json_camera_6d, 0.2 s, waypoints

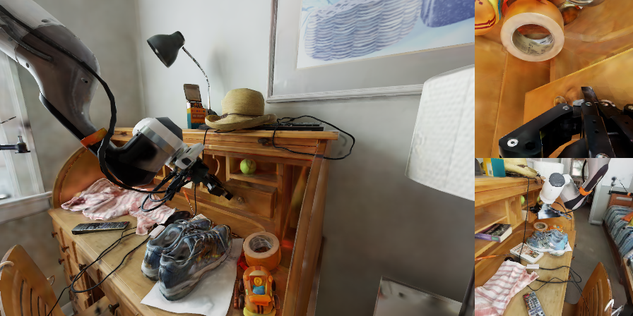R -29 130 565, 73 65 24, -15 -19 97, 0. Camera 438, 1 -98 -19
{"arm": {"position": [-0.029, 0.130, 0.565], "rotation": [-0.672, 0.740, 0.041, -0.150, -0.190, 0.970], "gripper": 0.000}}

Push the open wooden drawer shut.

{"arm": {"position": [-0.008, 0.132, 0.592], "rotation": [-0.651, 0.758, 0.032, -0.167, -0.185, 0.968], "gripper": 0.000}}
